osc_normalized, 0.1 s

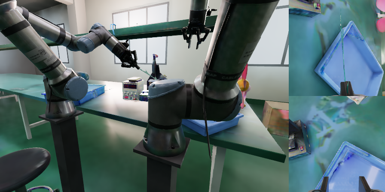R 390 -314 380, 40 12 -91, -5 -99 -16, 40. L 294 -22 266, 35 -65 -68, 7 -70 71, 2. Camera -422 -451 302, 85 46 -25, 47 -88 0

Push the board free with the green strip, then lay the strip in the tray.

[-0.006, -0.010, 0.008, -0.007, -0.003, 0.001, 0.09, 0.000, 0.000, 0.000, 0.000, 0.000, 0.000, 1.00]
